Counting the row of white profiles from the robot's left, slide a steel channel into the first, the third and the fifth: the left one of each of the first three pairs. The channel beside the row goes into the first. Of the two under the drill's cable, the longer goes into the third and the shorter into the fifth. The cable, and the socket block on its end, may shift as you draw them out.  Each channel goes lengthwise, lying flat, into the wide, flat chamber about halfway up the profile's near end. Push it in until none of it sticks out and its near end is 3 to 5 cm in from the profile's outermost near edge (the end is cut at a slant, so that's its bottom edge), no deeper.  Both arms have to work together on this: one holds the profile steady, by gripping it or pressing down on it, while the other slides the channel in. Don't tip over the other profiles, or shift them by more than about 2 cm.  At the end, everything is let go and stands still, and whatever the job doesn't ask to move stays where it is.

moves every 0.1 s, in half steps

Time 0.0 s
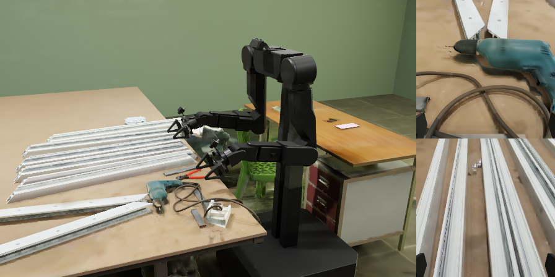C520 R452674743413537466464501593100e561672796 L492678637414540467463498593099e608671669

R508500499 L492498509498510494500
R515502501 L486496515496520489500
R529502499 L471482526493538484491
R544508500 L459470528489550478491
R560514497 L452462528487554479488
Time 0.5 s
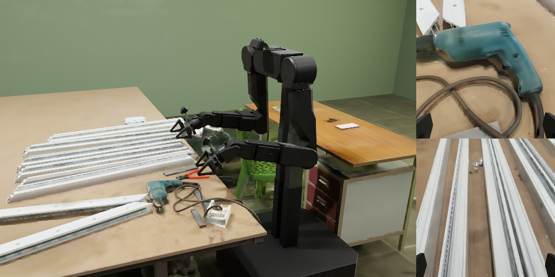C520 R456674743413537466464501593100e565671796 L487677647416553494495502600088e603668657

R565510498 L451468531489554478493
R570508496 L455480529487552475489
R570508496 L456486527487552473493
R570510494 L456490527489552474489
R570510494 L454496526489550474493
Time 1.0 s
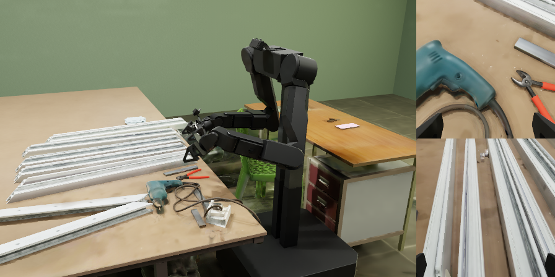C520 R472676743413536466464501593100e580669798 L477671661436571530547505588070e582659637

R567510493499494503493e550478530 L457506524488550470489
R566510491499488503493e544476545 L458508526490550470493
R566514491499478504484 L461512515479548482495
R566514495498476507488 L464516512470548493500
R566520495500478506483 L474520517470548497500e420436480
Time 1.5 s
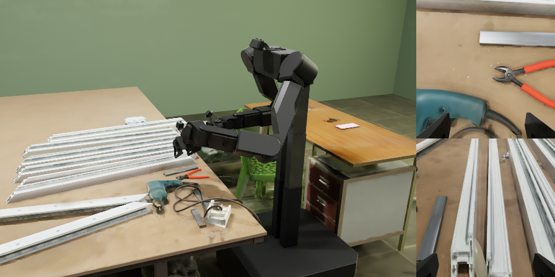C520 R485678741416530456454502589079e589664806 L471672668464584541581507558061e560646628

R565520493499478504490 L470516523471550501500e419438491
R560520491499478503486 L471514520466552500500
R555522495499480504492 L468512523469548502500
R549522495499484503488 L470514531472550503500
R549528495502484499493 L472514530471550501500
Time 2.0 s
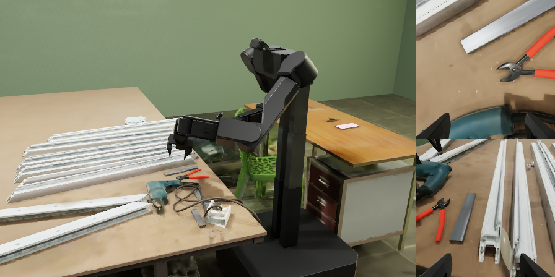C520 R498679738422522441439501580054e593658816 L465677675480594528598520503061e539631631

R543524496502486499491 L471514528471550501500e421426522
R539522498503488501495 L471510533472552503500e419402516
R533520498502490499494 L472510518464554505500
R531522498502490499500 L475512525466554505500
R523518501502492499500 L478516530466556505500
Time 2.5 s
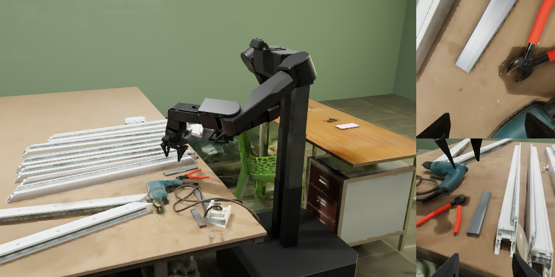C520 R504680737427518434434501575044e594655820 L460682683487599512586517452061e521611639

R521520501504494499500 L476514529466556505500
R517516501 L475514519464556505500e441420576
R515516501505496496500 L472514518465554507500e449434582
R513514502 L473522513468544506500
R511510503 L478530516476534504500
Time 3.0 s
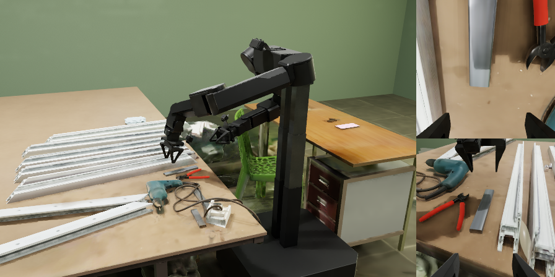C520 R505681737428519434433501574044e594655821 L456688691485599493555503416061e509597656

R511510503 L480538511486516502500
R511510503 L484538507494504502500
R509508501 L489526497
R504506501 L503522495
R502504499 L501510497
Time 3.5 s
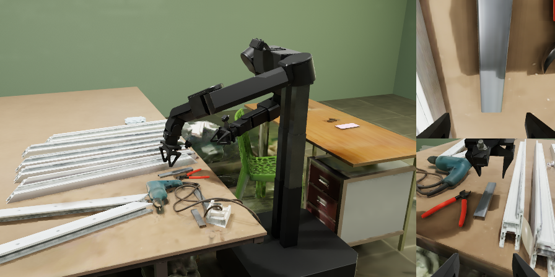C520 R506682737428520433432501573044e595654821 L453693692483598490551500414061e507599664

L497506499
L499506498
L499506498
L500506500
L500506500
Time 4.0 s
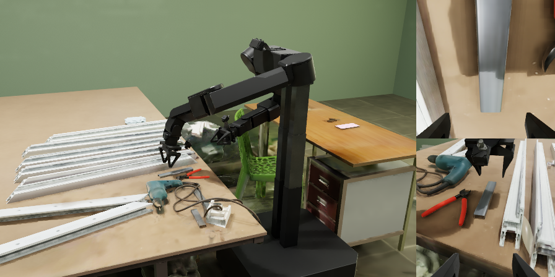C520 R506682737429520433432501573044e595654821 L453693692483598489551500414061e507599664

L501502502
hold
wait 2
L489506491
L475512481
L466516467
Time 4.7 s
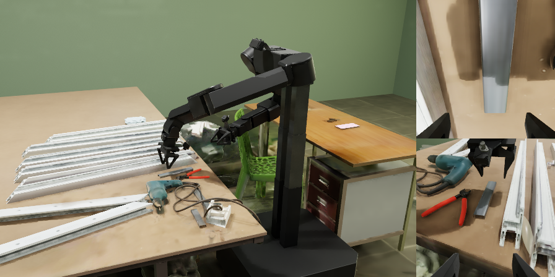C520 R506682737429520433432501573044e595654821 L451694692483598491549501413061e506599665

L464518461496498501500
L477528470
L492538482
L502540493e508540512
L501534496e508536510
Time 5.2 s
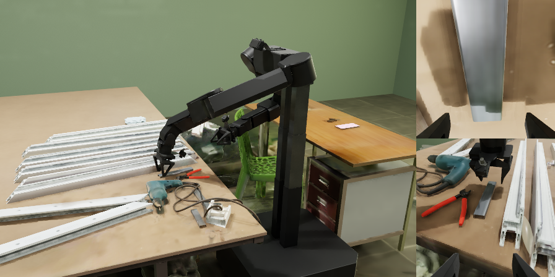C520 R506682737429520433432501573044e595654821 L446703686482598488548498412061e507605671

L501524502506494500500
L496514499
L496504499
L499504498
L500504500
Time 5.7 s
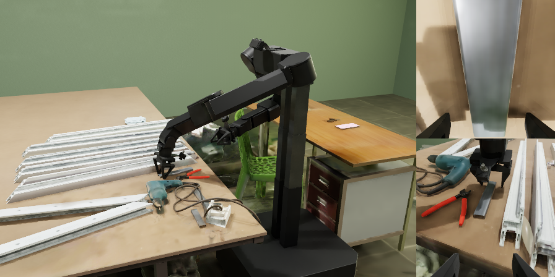C520 R506682737429520433432501573044e595654821 L446705687482598489549499413060e507608672

L499504498
L502504499
L502504499
L502504499
L502504499
L504504499
L504504499
L504504499
L504504499
L504504499
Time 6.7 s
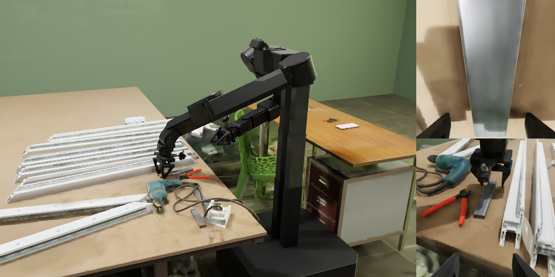C520 R506682737429520433432501573044e595654821 L446705687482598489550500413060e508608672

L504504499499500498460
L502504499499500498460
L501502497500500500460
L503502497500500500474
L504502499499500498476
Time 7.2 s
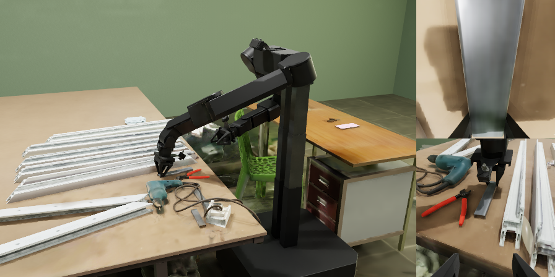C520 R506682737429520433432501573044e595654821 L446705687482598490550500413025e508608672

L502502499499500498476
L502502499500500500476
L503502497
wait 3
L503478501
L504454501
L523426520
L530404532
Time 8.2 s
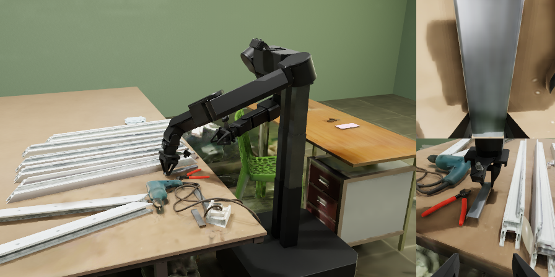C520 R506682737429520433432501573044e595654821 L453701688485598487552496414025e508607666

L546388563506504506490
L567390581506506506490
L564420580508490506490
L551446567508470506490
L540482552511468501490
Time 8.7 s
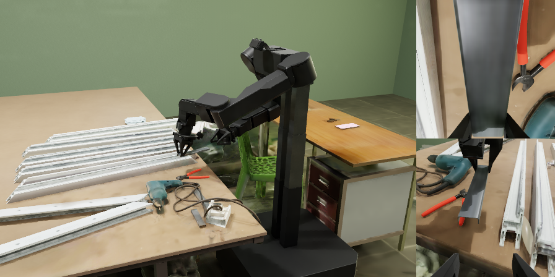C520 R506682737429520433432501573044e595654821 L471685701486598484563497422025e513611655

L527492544513478500490
L481474506499488509490
L475478495503492503490
L479482494e492478501
L479482494497498505490
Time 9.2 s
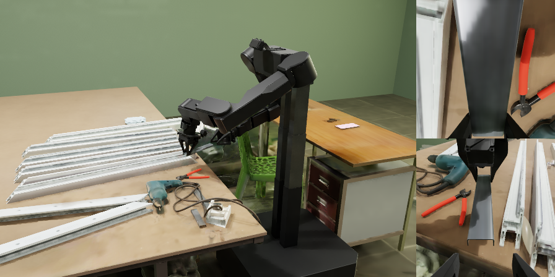C520 R506682737429520433432501573044e595654821 L474686705487598487568499426025e515617655

L480480492
L476478491497498505490
L482480497
L489488499
L497496505
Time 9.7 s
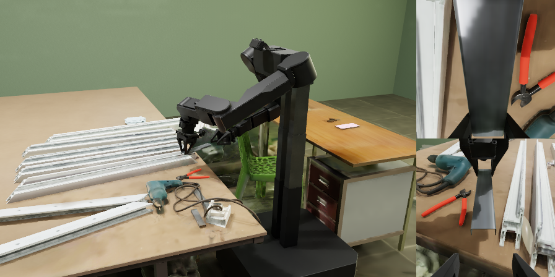C520 R506682737429520433432501573044e595654821 L472684704485598485568499427025e514615655

L497496503
L497496505
L499496503
hold
hold
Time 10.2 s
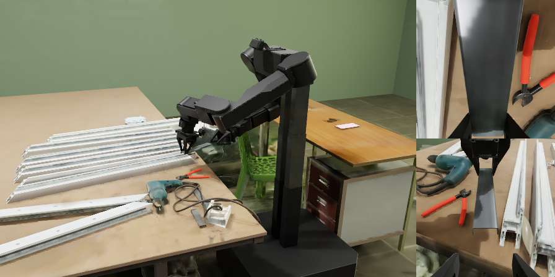C520 R506682737429520433432501573044e594655821 L472683704485598485568499427025e514615655

hold
R491502490
R481504481
R472504471
R462498466495500504500
R459492465495500504500
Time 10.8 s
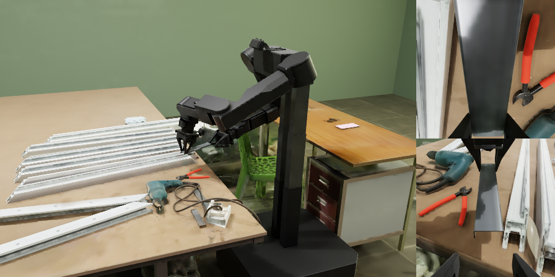C520 R503685733429522433431501572044e591657819 L472683704485598486568500427025e514615655

R462494466
R469490470
R475488475495502504500
R484490484
R486492488
